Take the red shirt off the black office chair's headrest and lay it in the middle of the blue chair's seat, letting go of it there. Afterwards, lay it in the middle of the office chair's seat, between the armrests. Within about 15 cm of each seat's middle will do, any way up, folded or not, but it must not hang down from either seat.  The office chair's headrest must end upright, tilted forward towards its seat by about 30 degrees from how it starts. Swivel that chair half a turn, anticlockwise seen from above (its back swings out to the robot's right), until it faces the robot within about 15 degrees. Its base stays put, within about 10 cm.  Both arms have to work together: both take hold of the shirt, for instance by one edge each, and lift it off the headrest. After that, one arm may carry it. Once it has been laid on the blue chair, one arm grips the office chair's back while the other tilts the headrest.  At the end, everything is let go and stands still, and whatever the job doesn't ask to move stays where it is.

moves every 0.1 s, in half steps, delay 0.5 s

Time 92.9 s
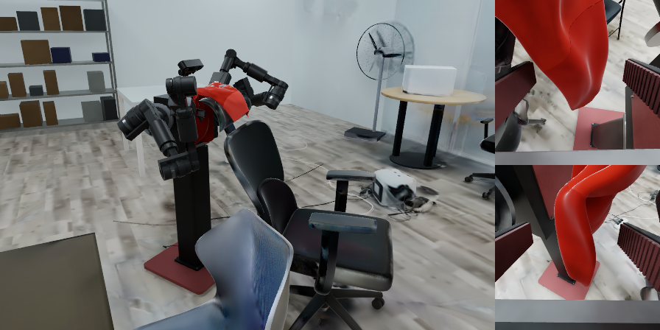C520 R438602669507554584599504489087e444629600 L451598703470569434409500541087e544579754

hold
hold
R500500500500500500495 L500500500501500498495
R500500500500500500495 L500500500501500498495
R500500500500500500495 L500500500500500500492
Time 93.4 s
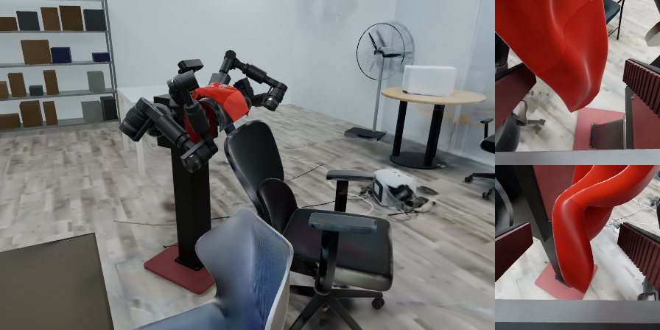C520 R438601671506553585600501492087e459622620 L450599702470569434409500541087e543581753

R500500500500500500492 L500500500500500500492
R500500500500500500492 L501500498500500500492
R500500500500500500492 L500500500500500500492
R500500500500500500492 L502500501500500500492
R500500500500500500492 L500500500500500500492
R500500500500500500492 L500500500500500500492
R500500500500500500492 L500500500500500500492
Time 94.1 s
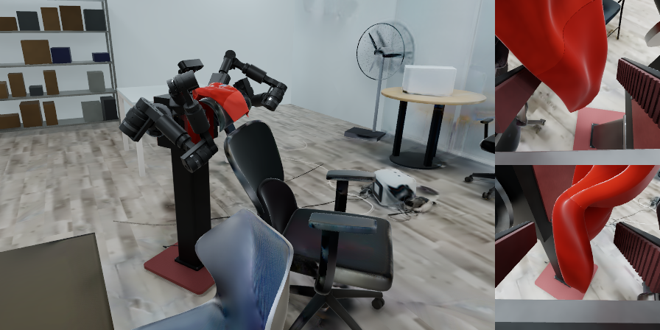C520 R438601671506553585600501492078e459622620 L450599702470569434409500541075e542580752

R500500500500500500492 L500500500500500500492
R500500500500500500492 L500500500500500500492
R500500500500500500492 L500500500500500500492
R500500500500500500492 L500500500500500500492
R500500500500500500492 L500500500500500500492
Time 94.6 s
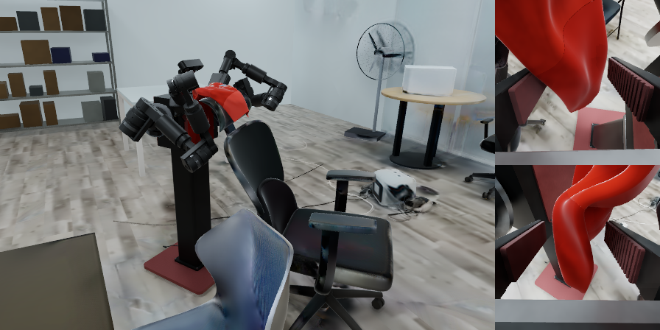C520 R438601671506553585600501492064e459622620 L450599702470569434409500541060e542580752

R500500500500500500492 L500500500500500500492
R500500500500500500492 L500500500500500500492
R500500500500500500492 L500500500500500500492
R500500500500500500492 L500500500500500500492
R500500500500500500492 L500500500500500500495
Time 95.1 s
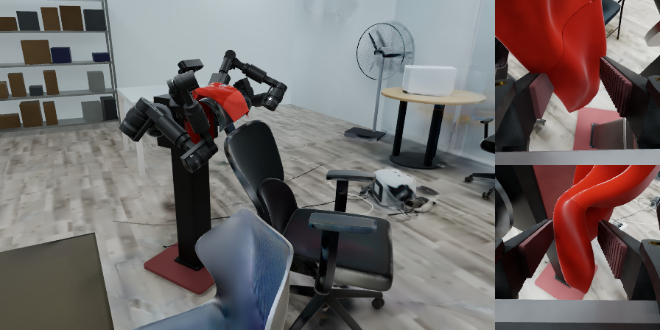C520 R438601671506553585600501492048e459622620 L450599702470569434409500541044e542580752

R500500500500500500492 L500500500500500500492
R500500500500500500492 L500500500500500500495
R500500500500500500495 L500500500500500500495
R500500500500500500495 L500500500500500500506
R485466506498504499506 L486464505
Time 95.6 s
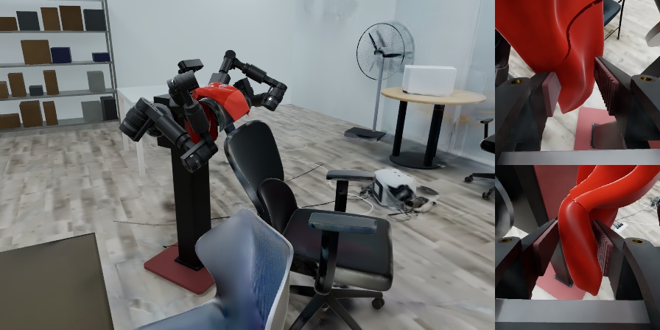C520 R438602671506553585600501492035e459622620 L450599702470569434409501541033e542580752

R469432511 L473428509
R473412509498502496500e484424419 L471410511
R481410505e477426422 L478408509
R489410501 L486406505
R490408503 L488406503
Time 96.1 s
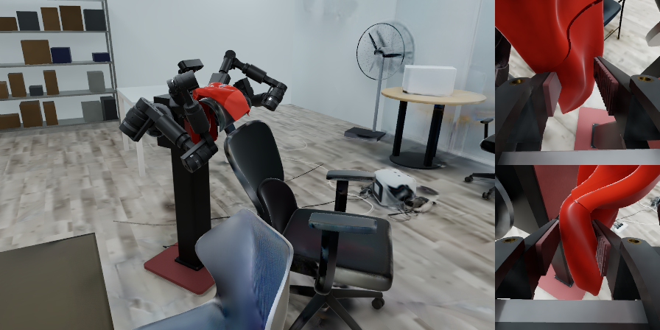C520 R437600671506553585600501492034e459620619 L450598702470569434409501542032e542579753

R493406502 L493404502497500500500
R496406502 L496404502494500501500
R499406502e482414484 L497404500493500502500
R500406500e475418483 L497404500495498504500
R500406500 L500404500495498504500
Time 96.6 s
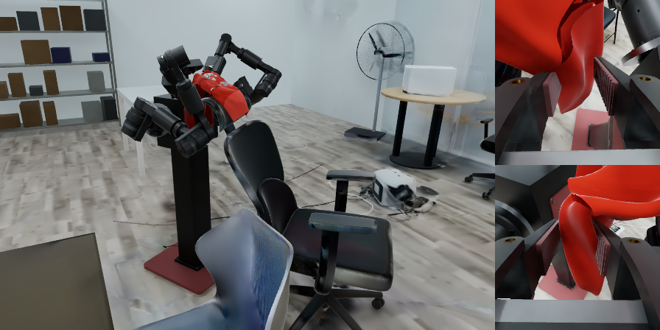C520 R432579673508553584599500490034e457600607 L444576704470569434409500542032e534562754

R500406500 L500404500
R500406500 L502404501495500504500
R500406500 L502404501495500504500
R500406500e458418498 L503404500495498504500e464454528
R500406500e453420499 L501404498495498504500
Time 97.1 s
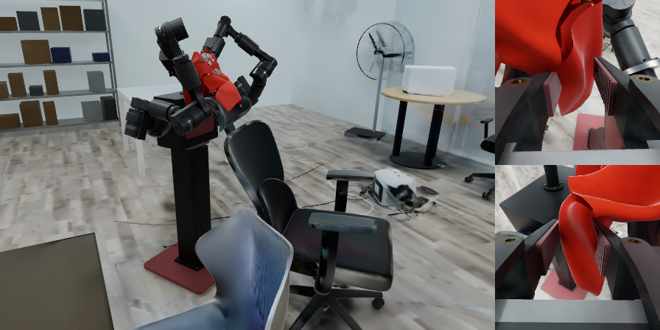C520 R432555673508553584600500490033e454578604 L443552705469566432409501542032e528547759

R501406498 L501404498495498504500
R500406500 L501404498495498504500
R499406502 L502404501495498504500
R497406500 L502404501496498505500
R497444500e449446511 L500442500
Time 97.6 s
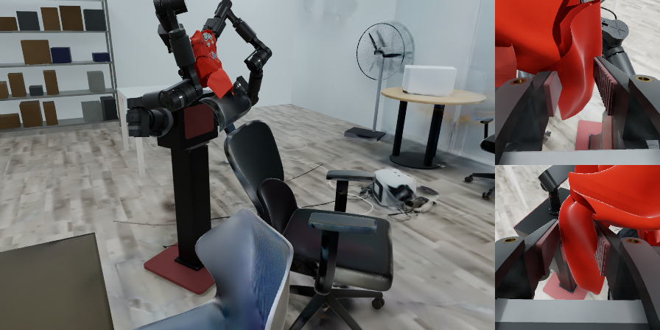C520 R433531673508553584600500490033e446557606 L444528705468562429410502543031e520534767

R494482501e478484499 L499482502
hold
hold
hold
hold
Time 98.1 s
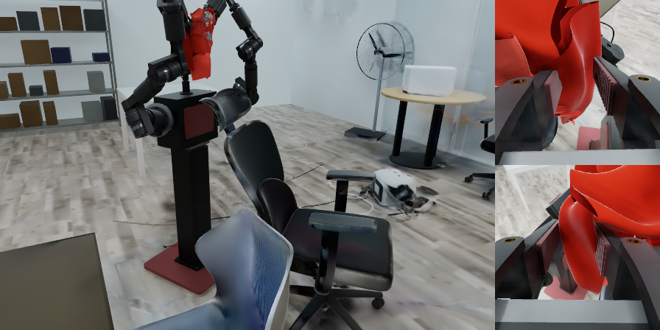C520 R433508673508553584600500490033e433537610 L444505705466559426410502543031e510523777

hold
hold
hold
R500500500500500500490 L501500498500500500540
L500500500498500499540
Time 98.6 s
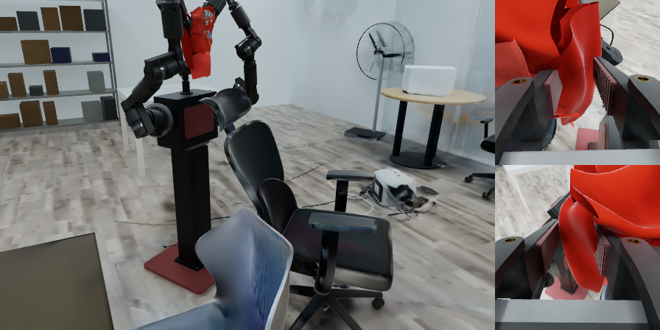C520 R433507673508554584599500490033e431535610 L444504705466559426409501542031e508522779

L500500500498502499536
L501500498500502500517
L500500500500500500505
hold
hold
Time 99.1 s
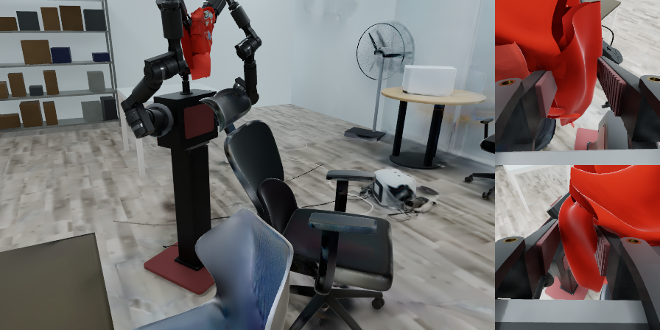C520 R433507673509553584599500490033e431535610 L444504705467558426409500541049e508522779

hold
hold
hold
hold
hold
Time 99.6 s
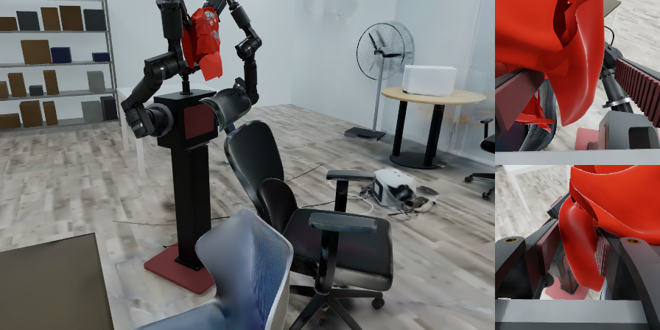C520 R433507673509553584599500490033e431535610 L444504704467559426409500541074e509522779

L513472533493500502500
L526446565486502505500
L533430578482502507500
L536430578483500509500
L522458547489500504500
L506486515
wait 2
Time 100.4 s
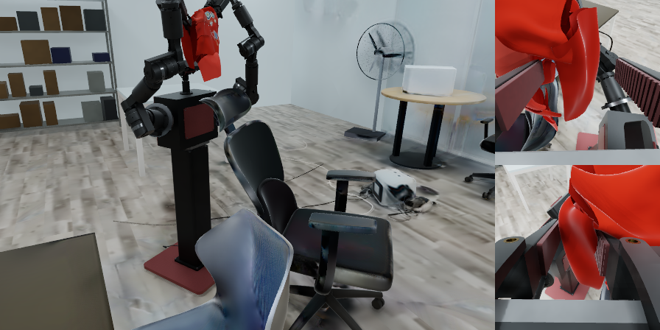C520 R433507673509553584599500490033e431535610 L448497712465553423409501542074e512521782

hold
hold
R504498498500502500490e498500496
R517498491503506500490e493508482
R533496480507514498490e489518461
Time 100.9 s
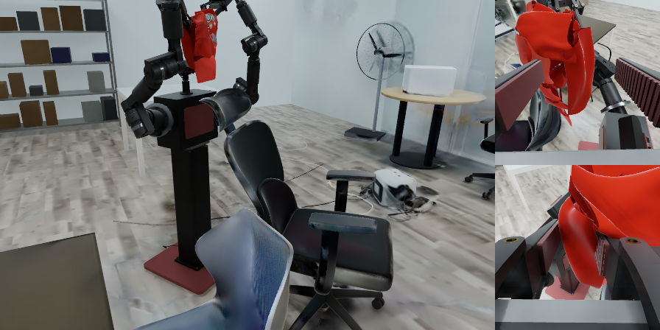C520 R433507673508554584599500490033e431536610 L451489720464546419409501542074e516519787

R551496466509520495490e479528441
R567498453510526493490e468536427
R581502436512532494490e456544416
R595510422510538493490e443552411
R603522405509542495490e424556409
R606536388506546495490e407560411
R607552370504548495490e389558418
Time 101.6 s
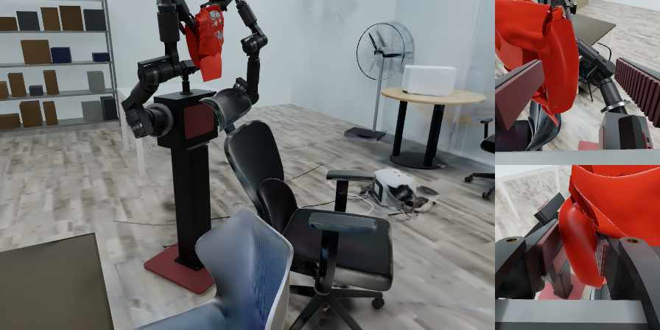C520 R441506669519549585598497480033e427539601 L451489720464546419409501542074e516519787

R602568354501550498490e373554433
R591584338499552502490e358546449
R575598326496552502490e349538467
R554612317495550506490e345526489
R531622312494550508490e346514510
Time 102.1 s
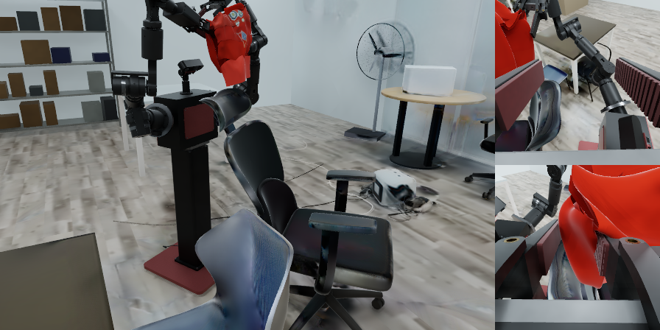C520 R466510646551539577585493448032e408552581 L451489720464546419409501542074e516519787

R504624314493550510490e348500530
R479624317491550511490e358488547
R456616328491546511490e373480561
R438608341491542511490e388474570
R427598358491540511490e406470574
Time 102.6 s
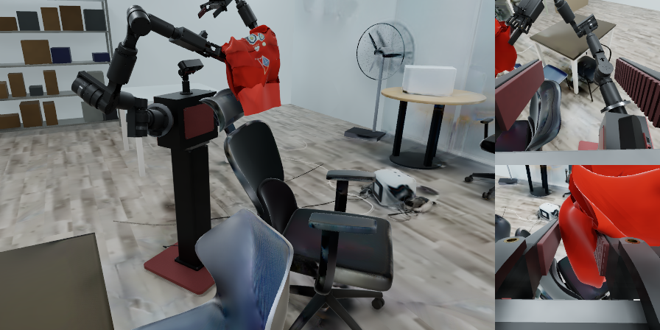C520 R486533604578542547555490417032e373561571 L451489720464546419409501542074e516519787

R420582378491536511490e423470574
R421568399493532510490e439472569
R430552421494526505490e454476560
R446536446495518504490e468482546
R466520469498512503490e485488526
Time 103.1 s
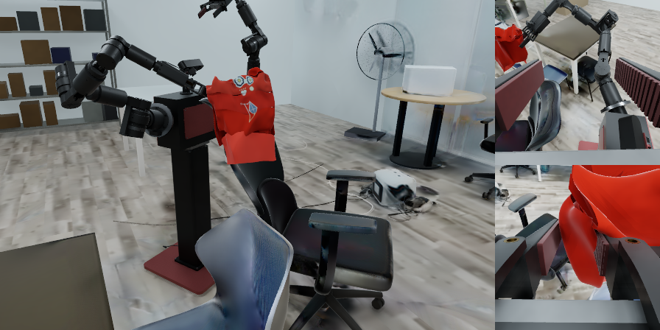C520 R478563561586551510520485403032e341558584 L451489720464546419409501542074e516519787

R486508489e494494511
R497502498
hold
hold
hold
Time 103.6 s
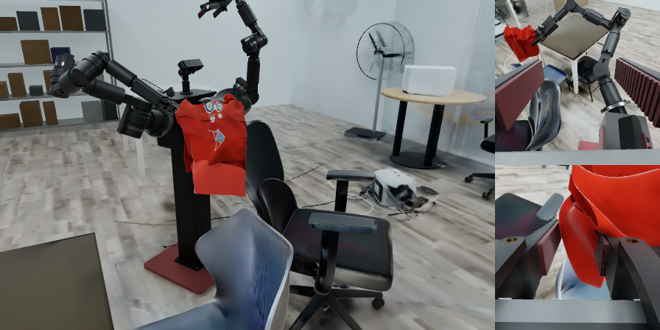C520 R462576541582555488499480402032e328553598 L451489720464546419409501542074e516519787

R502508494e504500495
R509530472502506501490e509504489
R517562442504512501490e517506478
R522600419505516504490e524510468
R523634401505520506490e533514460
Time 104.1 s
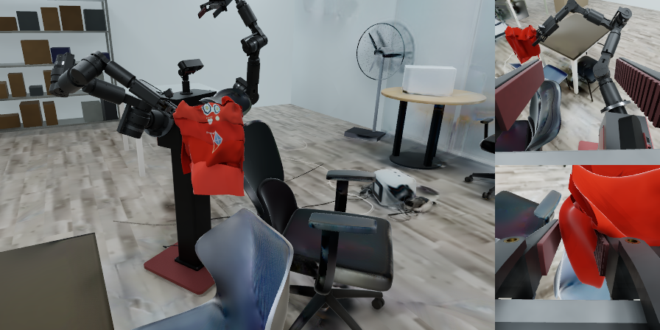C520 R461577540582556486498479402032e327552599 L451489720464546419409501542074e516519787

R518666395503522510490e540516455
R508692395497522513490e547518453
R494710402493520520490e553518450
R480718414489516524490e559518449
R468716427484512528490e565518452
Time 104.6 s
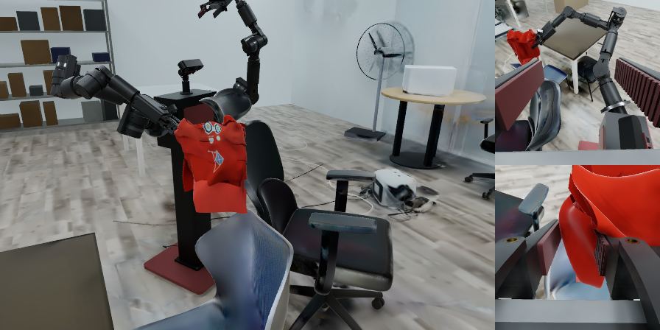C520 R464591526580557480489481402032e331554595 L451489720464546419409501542074e516519787

R455702443478506529490e567518456
R452680458474498528490e568516461
R450654469474492528490e568514464
R455626480474488528490e567514468
R464598488475484523490e562512475
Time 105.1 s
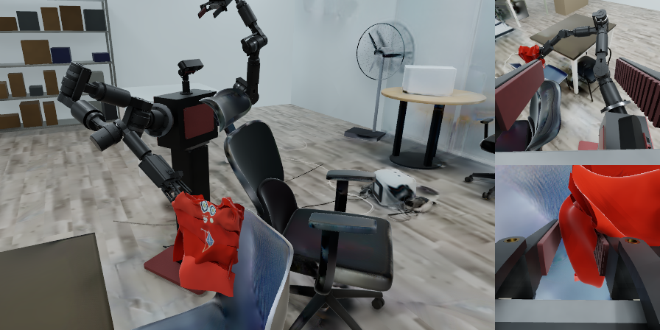C520 R463642500565566462474472408032e344558583 L451489720464546419409501542074e516519787

R466578494478484519490e553512480
R480552500481482515490e544508486
R487534500483484512490e533506490
R494518501492492507490e522502494
R499506502e510500497
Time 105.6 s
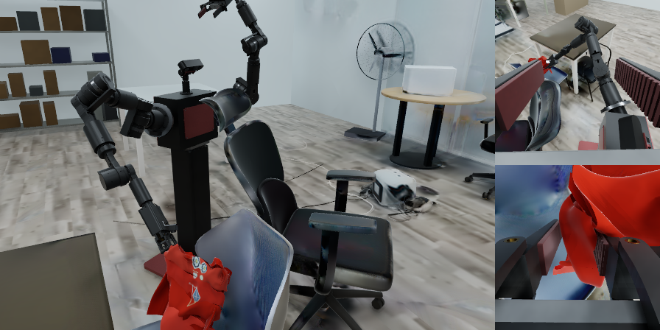C520 R451681490551569448489446417032e360561574 L451489720464546419409501542074e516519787

hold
hold
hold
hold
hold
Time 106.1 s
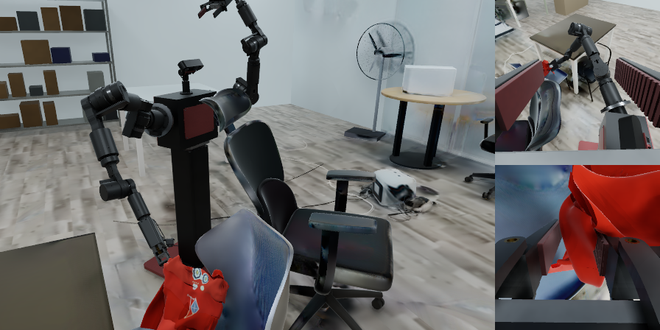C520 R446692490550567445504435424032e369563571 L451489720464546419409501542074e516519787

R498512499
R498524496
R498532496
R495532496
R495532496
R495532496
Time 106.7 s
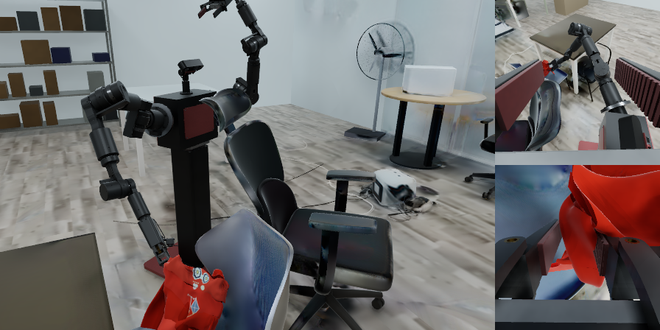C520 R447691490550567445503435424032e370563571 L451489720464546419409501542074e516519787

R498522499
R498522499500498500490
R498526496
R495532496
R495532496
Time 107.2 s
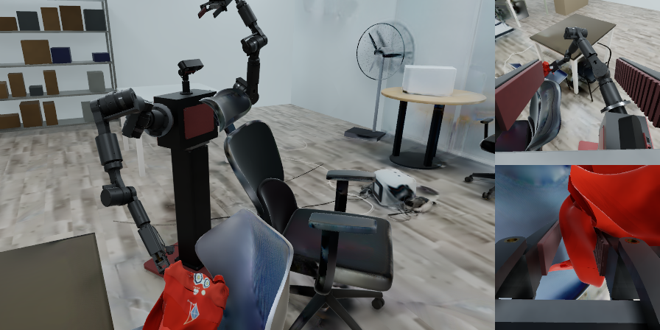C520 R446698488550566445503435424032e378566569 L451489720464546419409501542074e516519787

R495532496
R495532496
R497522498
R497522500
R497526498
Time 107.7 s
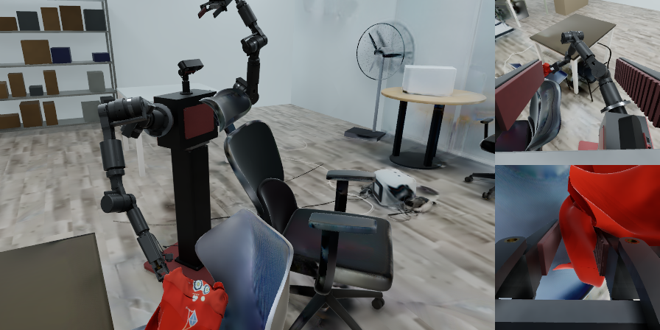C520 R445705487550566445503435424032e384571567 L451489720464546419409501542074e516519787

R495530496
R496530495
R498532496
R497532498
R497522498
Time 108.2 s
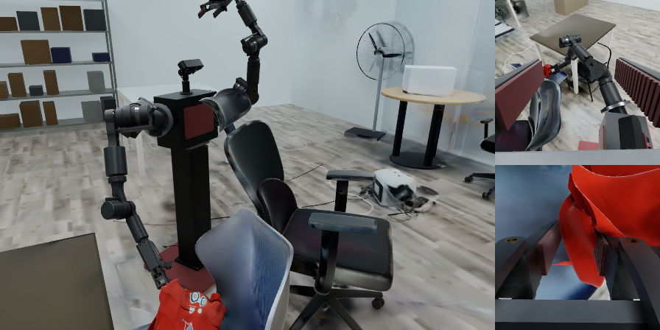C520 R444711486550567445504434425032e389576566 L451489720464546419409501542074e516519787

R498510499500500500528
R500502500500500500528
R499500502500500500524
R499500502500500500507
hold
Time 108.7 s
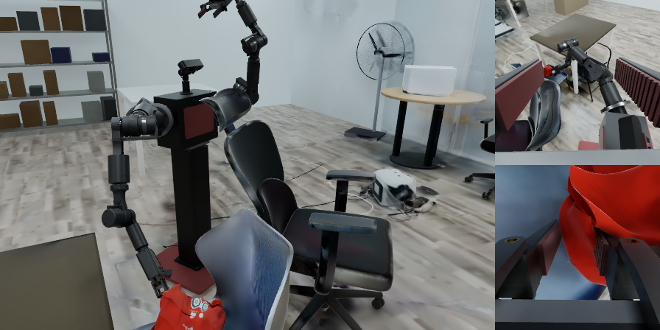C520 R444718485550567445504435425032e393583566 L451489720464546419409501542074e516519787

hold
hold
R496502502506500512500
R491504505513500525500
R495498504515498529500
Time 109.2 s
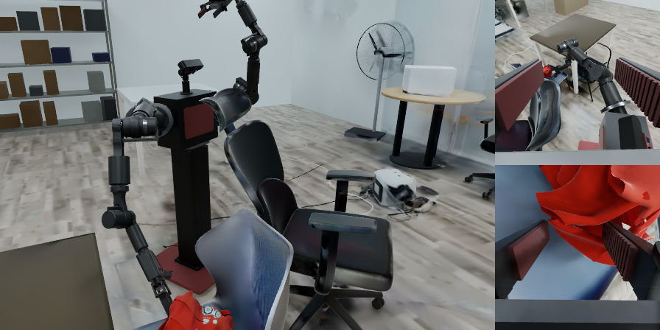C520 R444719485550567445504434425059e394583566 L451489720464546419409501542074e516519787

R496500505511496529500
R502494497505492524500
R495456516499490512500
R477424540496492505500
R466408547
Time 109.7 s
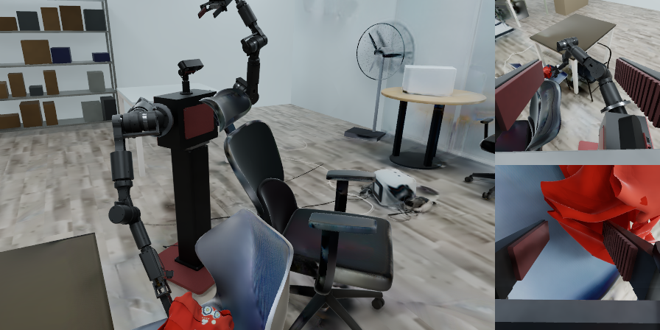C520 R442720487542576450508442419059e394579567 L451489720464546419409501542074e516519787

R472404546
R483398532
R491392521
R501402511498498499486
R501418506500498500485
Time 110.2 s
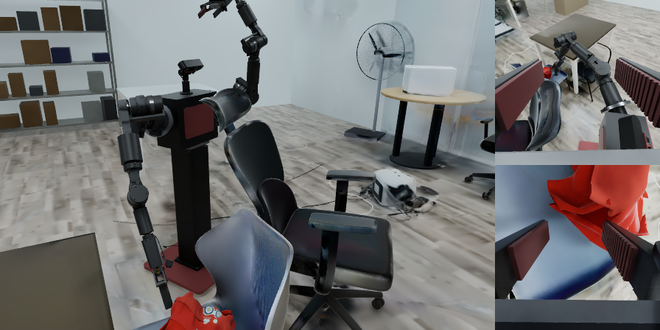C520 R438711492534582453518446418059e398565571 L451489720464546419409501542074e516519787

R498434503499498502466e547456544
R498442503498498503479
R499446504500500500466
R499444504500498500481
R499466502499498502491
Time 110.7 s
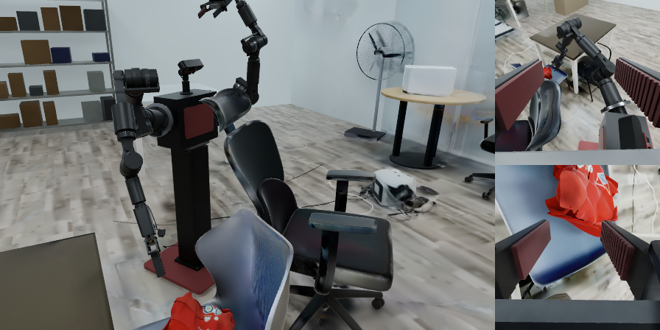C520 R433687498534582454516446417049e395543581 L451489720464546419409501542074e516519787

R500490500
hold
hold
hold
L504502498e507502498
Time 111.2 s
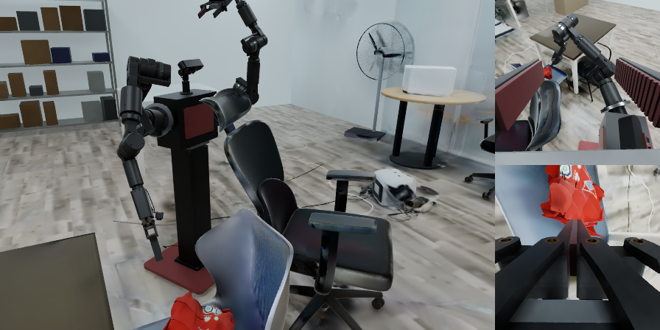C520 R432673499534582453516446417000e404534590 L451489720464546419409501542074e517519787

L519508489500504500500e519510492
L537518478503508500500e536520482
L558528464504510498500e550528478
L574538456504514495500e565540474
L589550450504516498500e579554472
L604564446504516498500e592568472
L615580445502518497500e599582475
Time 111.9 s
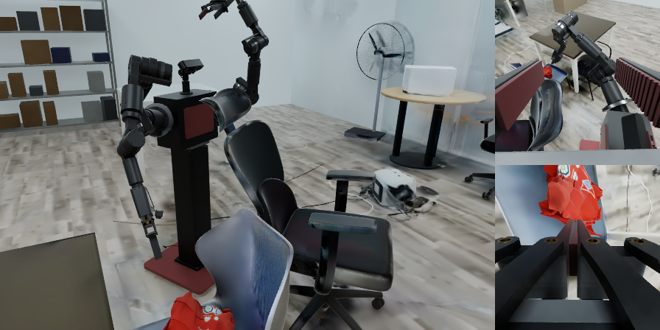C520 R432672499533582453517446418000e405534591 L454491719463547420410502543074e520521786

L624594447501520498500e605596482
L631608451500520500500e604608492
L633622461500520500500e603618504
L633634471497520500500e598626520
L627644482497518500500e592632535
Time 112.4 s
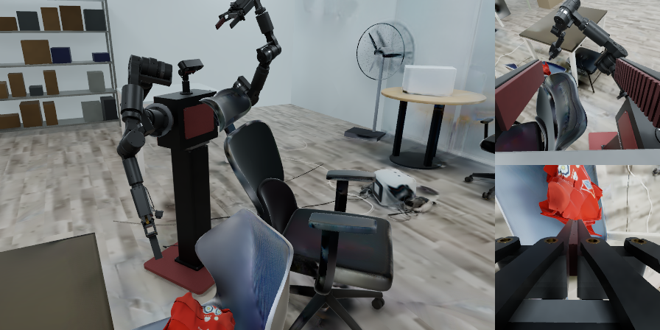C520 R432672499533582453517446418000e405534591 L475503707454551428418506557074e538534780

L622654495496516499500e581632549
L612658508494516501500e570630564
L603660521494514501500e558624575
L591658532496512499500e545614585
L578652542496510499500e534602594
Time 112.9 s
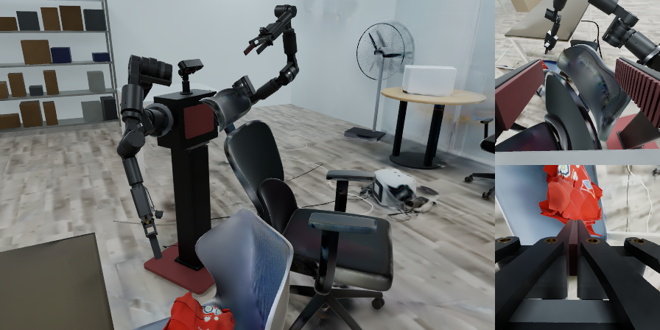C520 R432672499533582453517446418000e405534591 L507533697441551437432511572074e563562780

L565644550496510499500e523590598
L552634557496508499500e514578597
L541622559496508499500e507564593
L531606559498508499500e500548588
L521592554500506500500e498536579
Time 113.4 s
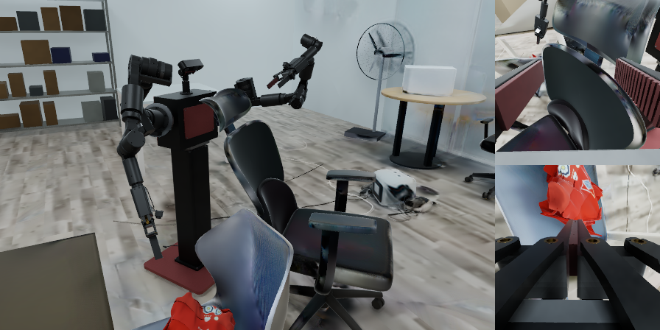C520 R432672499533582453517446418000e405534591 L532572702433548443444519581074e578592797

L513576548498504499500e495528569
L510560540498504499500e495520556
L507542530e494512541
L504524518e496508525
L502510507e498504509
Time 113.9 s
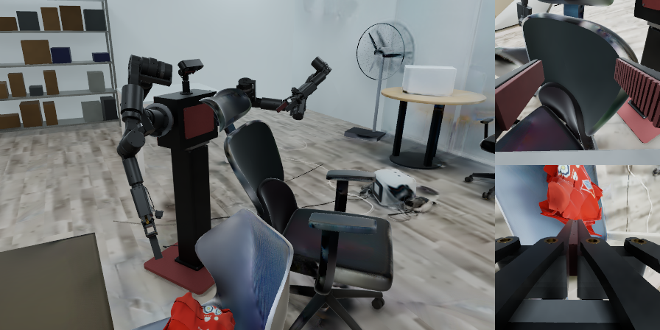C520 R432672499533582453517446418000e405534591 L542603716429547447453525585074e581609820

hold
hold
hold
hold
L498518496497500500500e497508508
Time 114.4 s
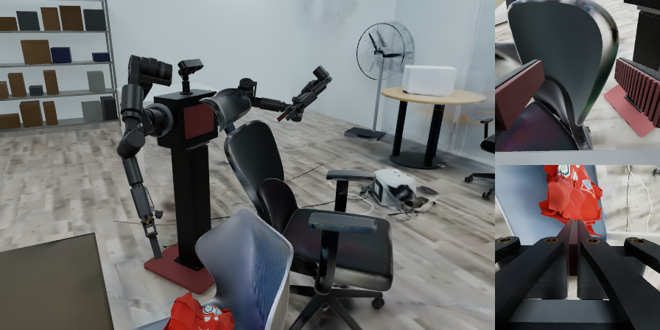C520 R432672499533582453517446418000e405534591 L544614724428547448455526586074e580613831

L496562489494500501500e491520525
L491612486493500502500e485532546
L485642491493498502500e478536559
L484638501496496502500e478532559
L488600506e483520542
L494544505e493508520
L499510502
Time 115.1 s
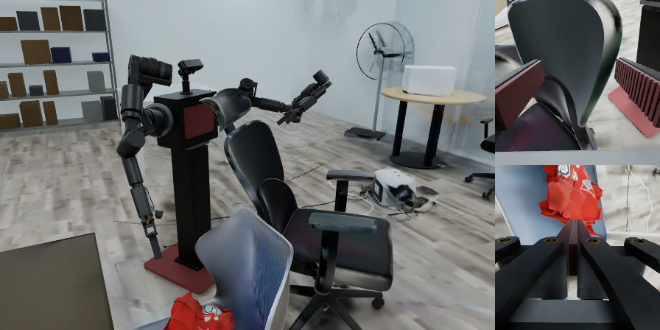C520 R432672499533582453517446418000e405534591 L544622722428545447456530585074e579616834

hold
hold
hold
R506500499e492500497
R521500496498500496500e485500493
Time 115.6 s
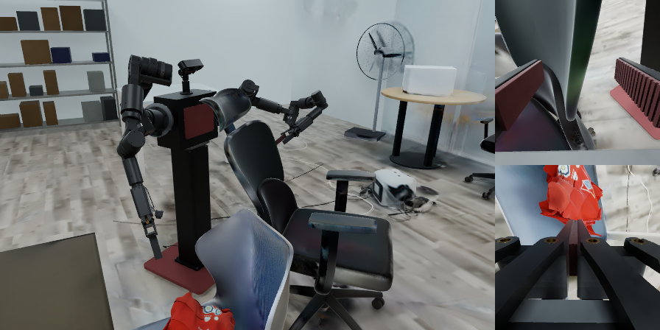C520 R432672499533582453517446418000e405534591 L541646722428543445455532583074e575621844

R542500494496500492500e476504489
R562498492494502488500e468506486
R582492492494502485500e459508481
R596486496495506481500e451512478
R608476500495506481500e444516475
R612468508501512478500e438522473
R619454518502508481500e444526475
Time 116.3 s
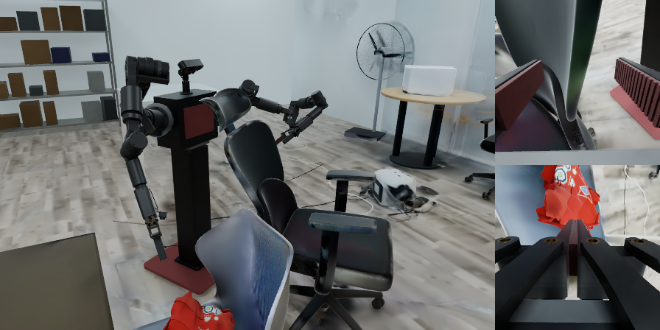C520 R437672498536580451516444419000e401534589 L541646722428543445455532583074e575621844

R618444530507510480500e442532473
R618430543511506483500e439538474
R613418559517504481500e439544474
R605404573522500481500e443546476
R594392587525496481500e447550477
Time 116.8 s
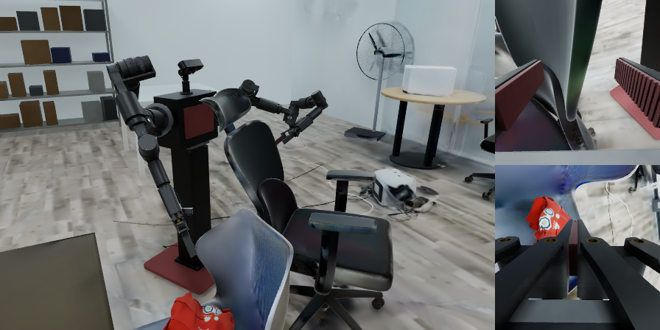C520 R463667498544572446504439421000e387539583 L541646721428543445455532583074e575621844

R585376600526490482500e451552478
R568364608526482482500e457554480
R552356613527476481500e462552484
R532352613525472481500e468552486
R516350608520470480500e474548488
